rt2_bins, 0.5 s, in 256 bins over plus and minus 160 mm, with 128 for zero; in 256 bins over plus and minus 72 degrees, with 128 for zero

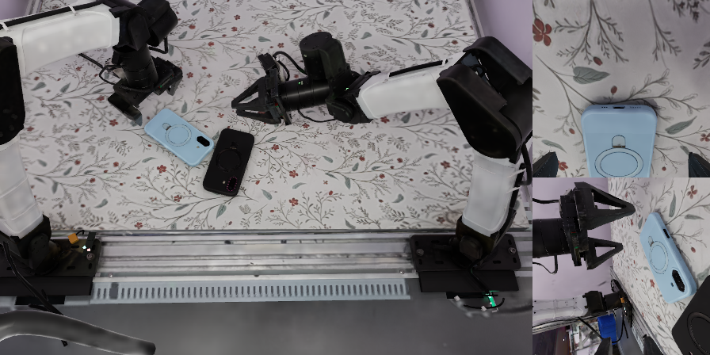R 265 29 122, -2 95 -32, 0 -32 -95, 21. L 308 212 64, 0 0 -100, 78 -63 0, 95. Camera -196 -1 798, 42 -2 -91, -2 -100 2

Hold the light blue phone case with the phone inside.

0 129 127 127 128 128 128 198 128 128 111 128 128 128 0
